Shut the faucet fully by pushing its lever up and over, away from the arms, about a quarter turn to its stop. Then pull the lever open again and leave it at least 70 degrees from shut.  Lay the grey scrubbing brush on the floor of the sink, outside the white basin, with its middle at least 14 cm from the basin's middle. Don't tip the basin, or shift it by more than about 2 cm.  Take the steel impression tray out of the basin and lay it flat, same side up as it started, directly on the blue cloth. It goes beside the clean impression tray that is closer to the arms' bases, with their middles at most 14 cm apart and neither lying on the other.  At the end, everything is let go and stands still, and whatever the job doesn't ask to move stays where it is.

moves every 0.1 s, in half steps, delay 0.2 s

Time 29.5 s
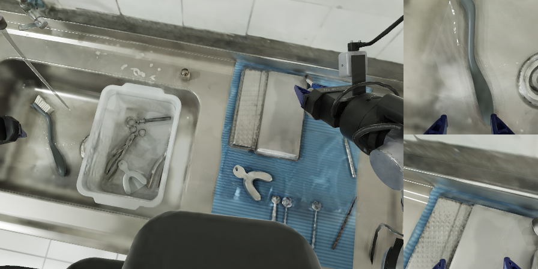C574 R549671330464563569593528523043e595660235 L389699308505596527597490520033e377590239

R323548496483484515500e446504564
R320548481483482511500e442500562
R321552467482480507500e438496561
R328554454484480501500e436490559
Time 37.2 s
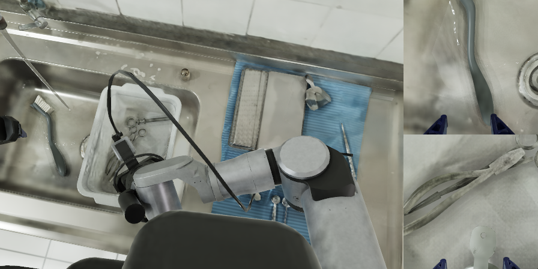C574 R454724293462584538582511557042e541643275 L389699308505596527597490520033e377590239

R496514506
R494512504
R494512506
R494512506
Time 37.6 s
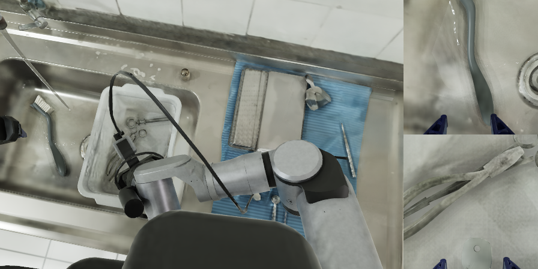C574 R454729295463584539582511556042e539645274 L389699308505596527597490520033e377590239

R496510504
R494508502
R494508504
R494508504
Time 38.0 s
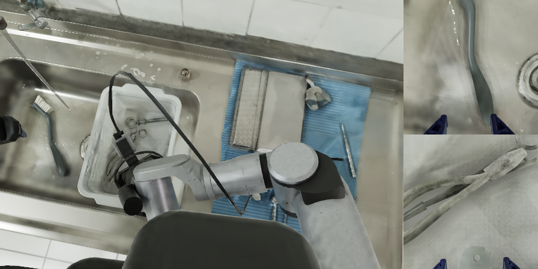C574 R453731296463584539582511556042e538646273 L389699308505596527597490520033e377590239

R496508502
R498504500
hold
R498500502500500500460
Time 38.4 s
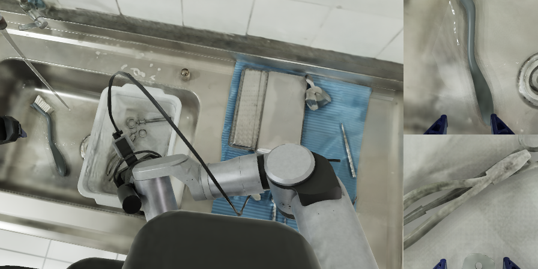C574 R452732297463584539582511556042e537647273 L389699308505596527597490520033e377590239

R498500500500500500460
R498500500500500500472
R500500500500500500480
R500500500500500500480
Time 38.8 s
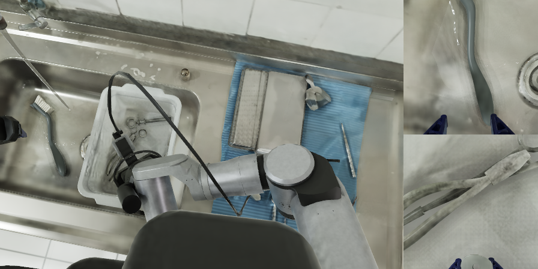C574 R452732297463584539582510556021e537646273 L389699308505596527597490520033e377590239

R500500500500500500480
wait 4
R500486502
R500472502
R501442508
R501424510
R501414512
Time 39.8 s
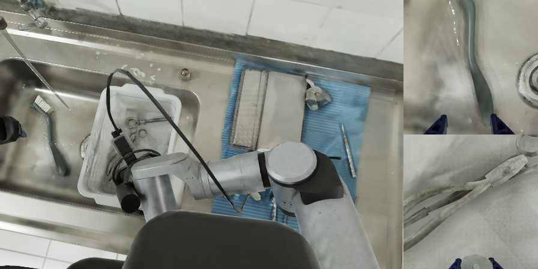C574 R452729297463585538582510556021e538644274 L389699308505596527597490520033e377590239

R503414510
R513412511
R521410511
R525410512
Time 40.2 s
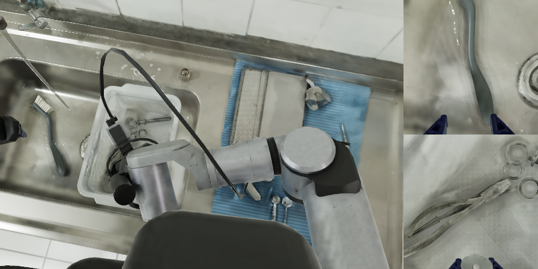C574 R454712299463585538582510556021e541636278 L389699308505596527597490520033e377590239

R523410510
R525410510
R525410510
R515446507e520460505
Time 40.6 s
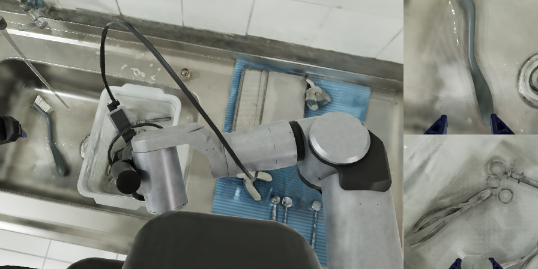C574 R459694301463585538582510556021e547626281 L389699308505596527597490520033e377590239

R502482504e508480501
R502500500
hold
hold
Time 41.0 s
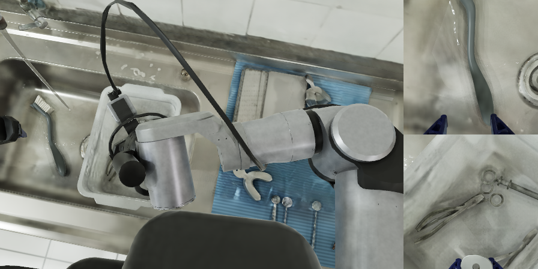C574 R461686302463584539582510556021e550619282 L389699308505596527597490520033e377590239

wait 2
Re504502500
R506500502498498500490e510506499
R514500503494496500490e518510499
R522500504492496501490e526516498
R526500506492496501490e532522496
R534502506490496501490e538526493
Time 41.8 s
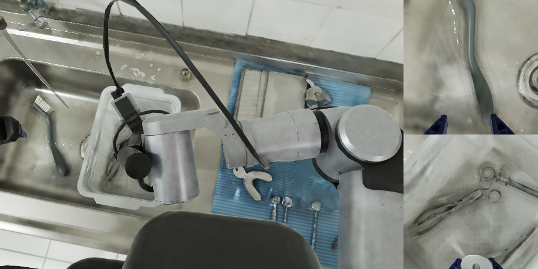C574 R464685302462585536581512558021e553621281 L389699308505596527597490520033e377590239

R542504505488494501490e545530491
R551504506488492501490e551532486
R557504506486490503490e555534482
R562506504486488505490e560536476
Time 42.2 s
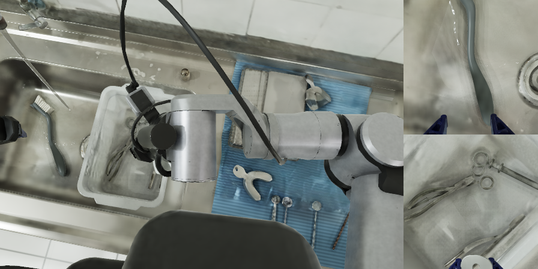C574 R471686303460588527577516562021e561626280 L389699308505596527597490520033e377590239

R569506505488488507490e562538472
R574506501488488507490e564536465
R578506498488486507490e563534461
R582508496491486509490e563532455
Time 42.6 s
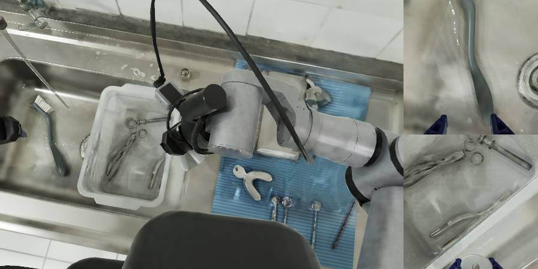C574 R487687303455588514569525568021e575634273 L389699308505596527597490520033e377590239

R586508494495486510490e565530449
R587508488497484510490e562526445
R587504484497484510490e558520444
R587502482499484510490e556516442
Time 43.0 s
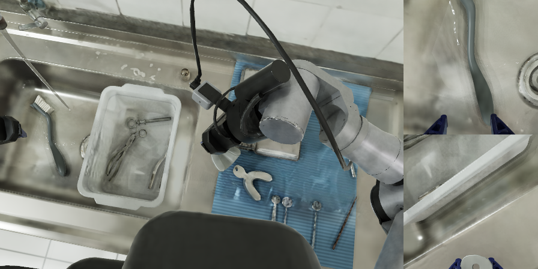C574 R502688302449586505558531575021e587639265 L389699308505596527597490520033e377590239

R587502480501484512490e552512438
R585502476503486512490e550508438
R581500476505486510490e544502441
R574496473507484508490e538498445
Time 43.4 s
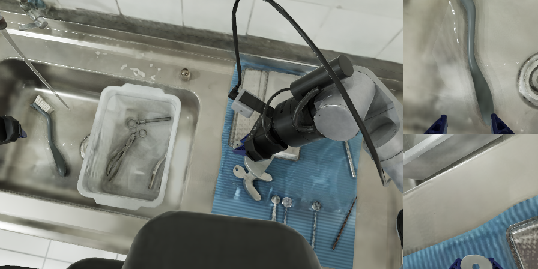C574 R519688298442581497545535582021e598642253 L389699308505596527597490520033e377590239

R568494473507486508490e534494447
R562494474506488506490e531492452
R556494476506488506490e525492456
R546492477506488506490e521492462
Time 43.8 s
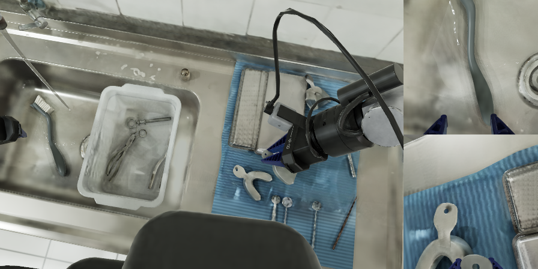C574 R534687292437578494532533589021e606641242 L389699308505596527597490520033e377590239

R541494479506492504490e518490467
R531494484506494502490e514492473
R521496486504494502490e509494483
R511498491e503496492
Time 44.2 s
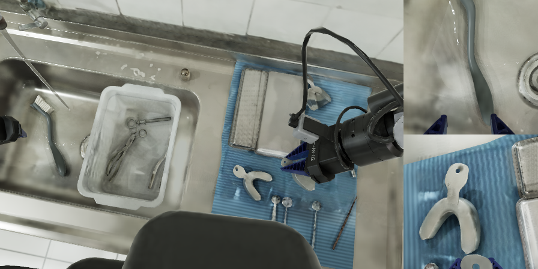C574 R543686288435576493524529593021e610639235 L389699308505596527597490520033e377590239

R506500496e502498498
hold
hold
hold
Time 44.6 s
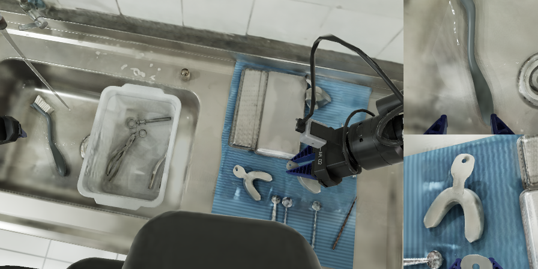C574 R545685286435575493521527594021e610640232 L389699308505596527597490520033e377590239

hold
R500530502e496514498
R496582502e485538493
R494598494e483544489
R495554492e491524493
R500514498
hold
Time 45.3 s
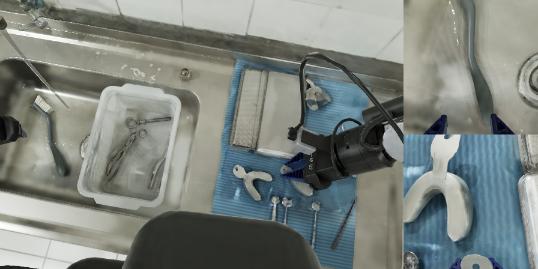C574 R544698286435576493521527594021e609644231 L389699308505596527597490520033e377590239

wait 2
R500500502500500500516
R500500502500500500516
R514472503500500500513
R528442502
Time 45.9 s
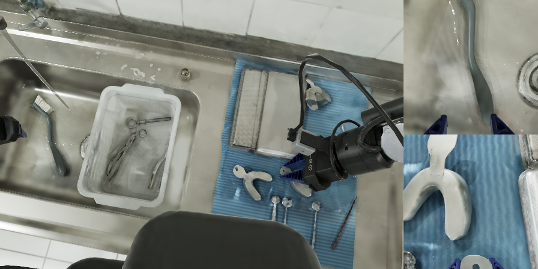C574 R544699286435575493521528594033e609643231 L389699308505596527597490520033e377590239

R533424508
R526424506
R523422506
R522422504
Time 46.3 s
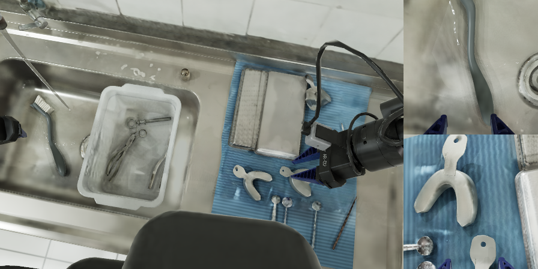C574 R549688286435575492521528594035e611639231 L389699308505596527597490520033e377590239

R514454503
R504486504e506480502
Re504486500
hold
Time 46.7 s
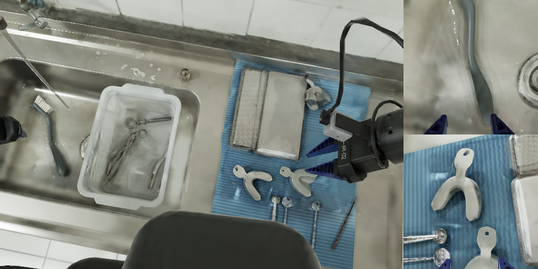C574 R552676287435575493521527594035e613633232 L389699308505596527597490520033e377590239

hold
hold
hold
hold
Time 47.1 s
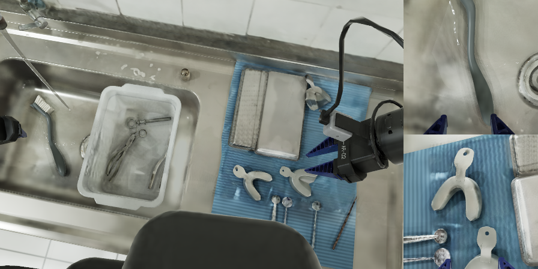C574 R552676287435576493521528594035e613631232 L389699308505596527597490520033e377590239

hold
hold
hold
hold
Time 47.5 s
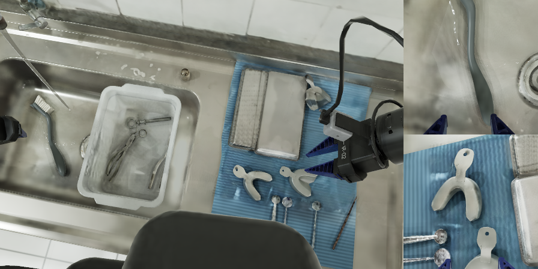C574 R552676287435575493521528594035e613631232 L389699308505596527597490520033e377590239

hold
hold
hold
hold
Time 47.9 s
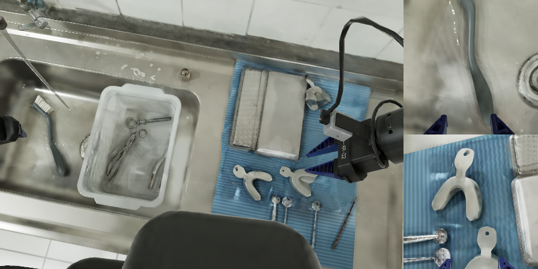C574 R552676287435575493521528594035e613631232 L389699308505596527597490520033e377590239

done
